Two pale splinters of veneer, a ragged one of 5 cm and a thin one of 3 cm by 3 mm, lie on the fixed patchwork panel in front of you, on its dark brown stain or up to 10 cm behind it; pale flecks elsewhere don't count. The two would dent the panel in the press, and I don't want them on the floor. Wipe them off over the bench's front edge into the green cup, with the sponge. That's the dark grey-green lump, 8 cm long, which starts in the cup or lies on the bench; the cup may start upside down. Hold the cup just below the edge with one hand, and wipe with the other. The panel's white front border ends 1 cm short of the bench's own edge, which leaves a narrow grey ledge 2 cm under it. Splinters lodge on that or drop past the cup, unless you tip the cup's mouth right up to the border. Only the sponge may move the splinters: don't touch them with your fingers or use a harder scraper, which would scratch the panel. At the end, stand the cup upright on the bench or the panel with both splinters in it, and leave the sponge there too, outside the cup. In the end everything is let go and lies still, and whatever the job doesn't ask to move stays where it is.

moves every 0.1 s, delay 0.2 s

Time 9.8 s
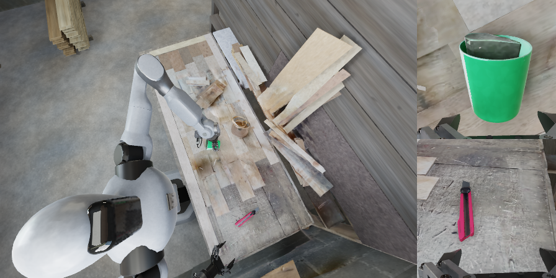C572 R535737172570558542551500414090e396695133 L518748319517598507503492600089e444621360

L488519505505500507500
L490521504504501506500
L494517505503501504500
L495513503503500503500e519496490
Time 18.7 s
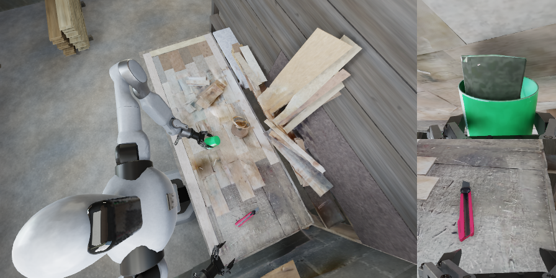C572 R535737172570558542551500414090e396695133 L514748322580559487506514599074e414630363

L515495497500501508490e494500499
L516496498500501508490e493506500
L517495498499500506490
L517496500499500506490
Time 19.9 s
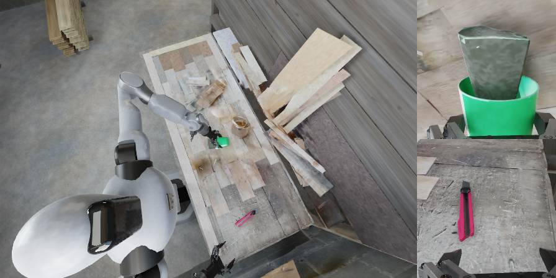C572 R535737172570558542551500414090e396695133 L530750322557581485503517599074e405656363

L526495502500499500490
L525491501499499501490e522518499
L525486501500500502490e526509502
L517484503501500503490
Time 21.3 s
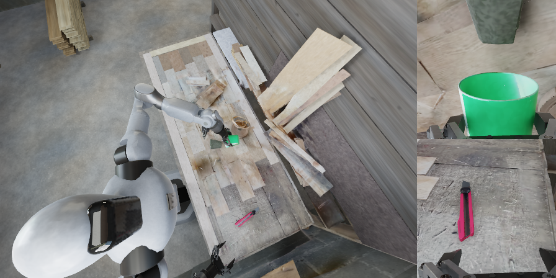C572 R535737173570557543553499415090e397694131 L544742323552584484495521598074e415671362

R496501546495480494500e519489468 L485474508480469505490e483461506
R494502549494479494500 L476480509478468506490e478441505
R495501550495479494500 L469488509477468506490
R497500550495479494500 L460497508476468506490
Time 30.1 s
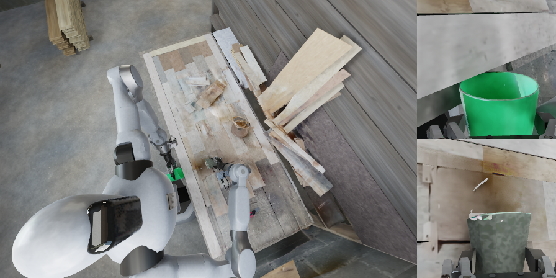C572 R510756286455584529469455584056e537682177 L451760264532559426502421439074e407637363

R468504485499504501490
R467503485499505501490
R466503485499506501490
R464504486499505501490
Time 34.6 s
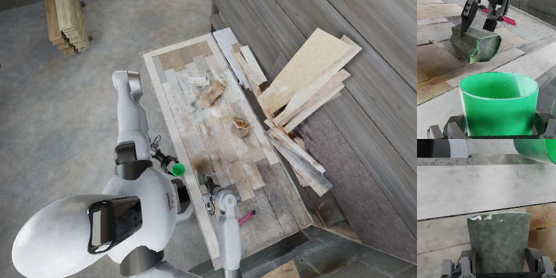C572 R498752258459585534482456588055e531680145 L456752271572541444454468417074e407644364

L500497498
L500497498
L500498498
hold
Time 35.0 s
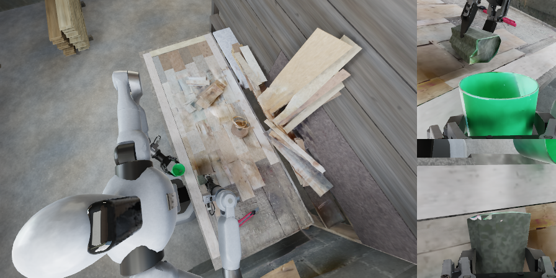C572 R498752258459585534482456588055e531680145 L457752271572541444454468417074e407644364

hold
hold
hold
hold
R502500498 L503493500502499500490
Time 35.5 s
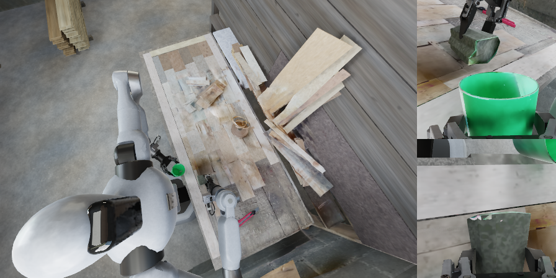C572 R498752258459585534482456588055e531680145 L457751271572541444454468417074e407644364

R504501495 L505486500503497500490
R506501492 L514482500505493497490
R508501490 L520482501506490495490
R508501489501501500490 L531488502505487491490
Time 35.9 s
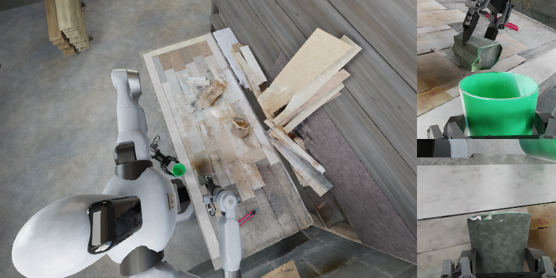C572 R499752256459585534482456588055e530680143 L460747272576542450457473414074e407644363

R509500490 L539495505505486488490
R508501489 L542500508505487487490
R507500490500501500490 L543502512505488487490
R508501490 L542504515505491487490
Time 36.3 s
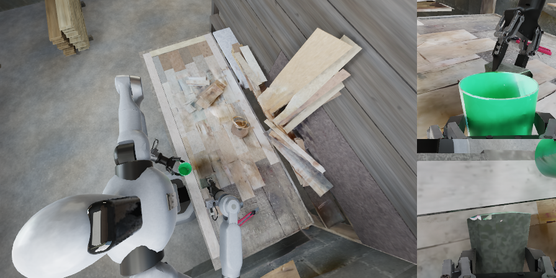C572 R502752252459584535483455588055e528678139 L472743274588534466470484406074e406653363

R507501491 L540505517505493488490
R505503494 L532508516504495491490
R504505495500501499490 L525509512503496494490
R502507497e496506497 L515512508502498497490
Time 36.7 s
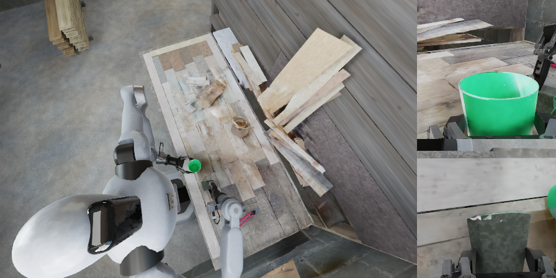C572 R505753248459584536483455588055e527678135 L488744280596521479480495402074e405667361

R500508498 L509513505e494511495
R500506500 L504511503e494508496
R501504500 L502509504
R500503501 L501505502
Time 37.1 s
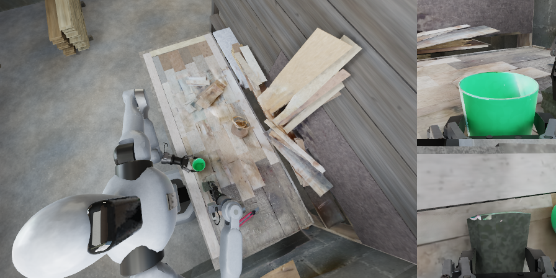C572 R505755247460584536484455588055e526679134 L493749282597517482482498402074e404673359

R500502501 L501502501
hold
hold
hold
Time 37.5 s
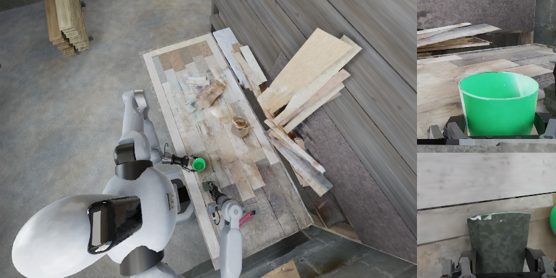C572 R505756247460584536484455588055e525679134 L493750283597517482482498402074e404674359

hold
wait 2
R500501500500500500523 L500501501500499500516
R500500500500500500523 L500501501500500500516
R500500499500500500520 L500500500500500500515
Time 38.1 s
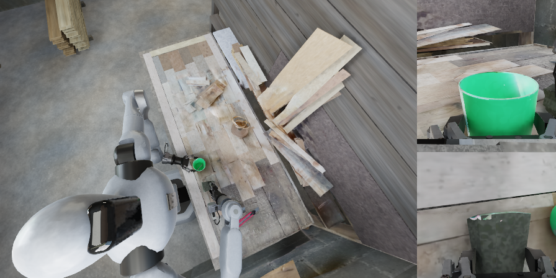C572 R505756248460584536484455588056e526679134 L494750283597517482482498402074e404674359

R500500499500500500506 L500500501500500500505
hold
hold
hold
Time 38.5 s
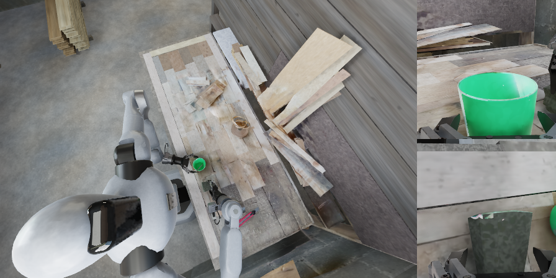C572 R505756248461585536484455588077e525679134 L494750283597517482482498402089e404674359

R503491496 L493498502
R506483493 L485496503
R514472489 L475495504
R516466486 L470494504
R519463482 L468487504501500507500
R519462478 L469479504502500514500
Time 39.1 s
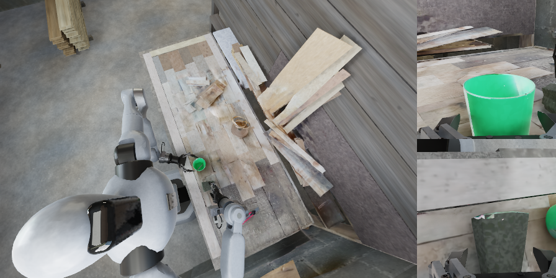C572 R509747243460584536484455588077e524674130 L486747285597516482482498402089e403667360

R517470480 L476475502502500515500
R513477485 L482477500502500514500
R506488493 L491486498500500508500
R504495499 L497494497
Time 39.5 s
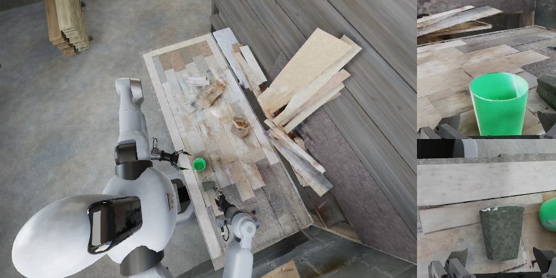C572 R515735235460584536484455588077e522667124 L476740287592535484483499401089e405653363

L499499498
L499500498
L499500498
hold
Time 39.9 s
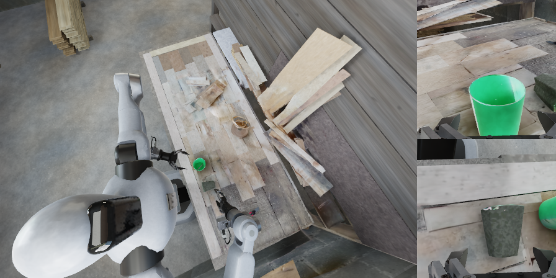C572 R515734235460584536484455588077e522666123 L475738286591537483483498401089e407648364

hold
hold
hold
hold
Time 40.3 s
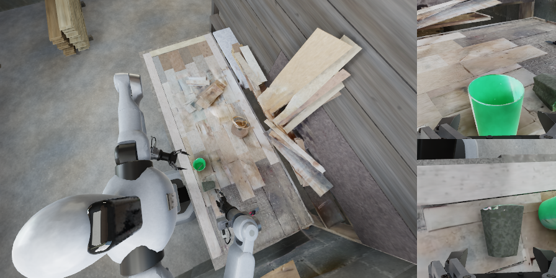C572 R515734235460584536484455588077e522666123 L475738286591537483483497401089e407647364

hold
hold
hold
hold
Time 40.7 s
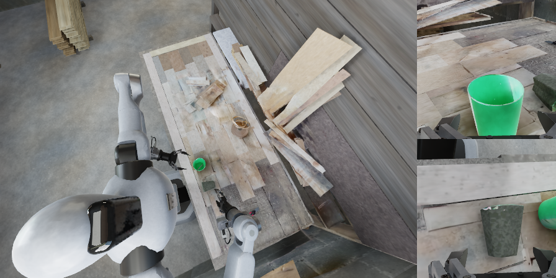C572 R515734235460584536484455588077e522666123 L475738286591537483483497401089e407648364

hold
hold
hold
hold
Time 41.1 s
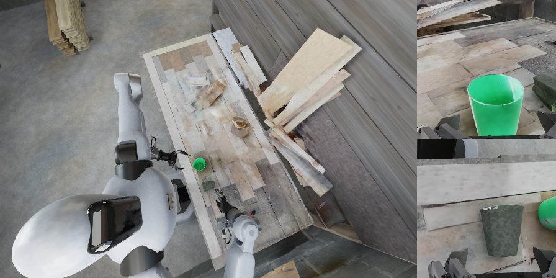C572 R515734235460584536484455588077e522666123 L475738286591537483483497401089e407648364

done
